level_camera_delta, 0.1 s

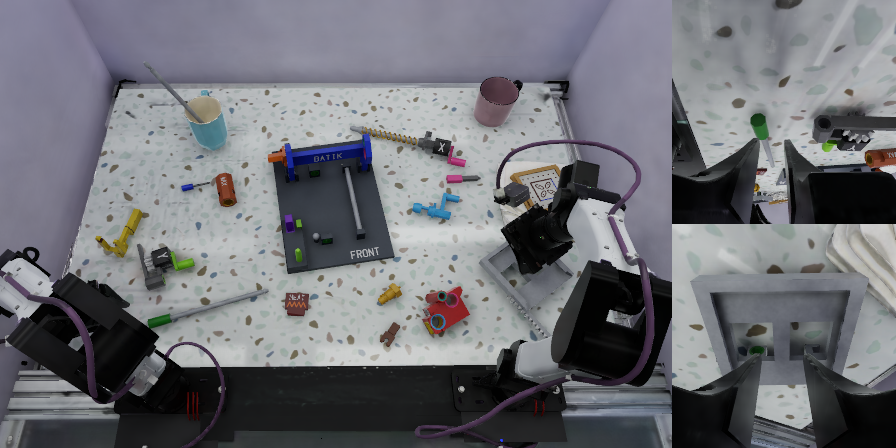R 379 890 404, -13 97 22, 82 -1 57, 42. L -397 889 297, 17 98 12, -29 -7 96, 22. Camera 949, 0 88 48, 100 0 0

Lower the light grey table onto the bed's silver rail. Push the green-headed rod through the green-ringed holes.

R500500500500500500501 L519511490494498493499
